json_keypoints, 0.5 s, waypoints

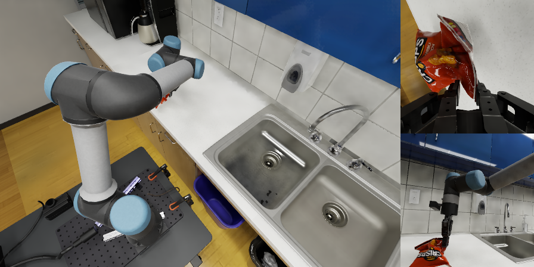R 443 458 302, -20 8 -98, 90 -37 -21, 21. Camera 72 -271 1036, 37 45 -81, 77 -64 0
{"arm": {"points": [466.3, 448.4, 418.9, 424.5, 465.8, 305.9, 461.3, 450.7, 297.3]}}

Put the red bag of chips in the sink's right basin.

{"arm": {"points": [490.4, 266.1, 424.4, 463.2, 288.2, 309.2, 478.5, 276.0, 305.0]}}
